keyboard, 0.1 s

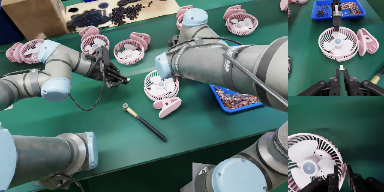R 109 666 499, -10 100 -1, 98 10 20, 20. L -122 603 452, 70 71 12, 16 1 -99, 11. Camera 738, -6 85 52, 100 7 0

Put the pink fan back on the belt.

R> f1 x2 L> x11
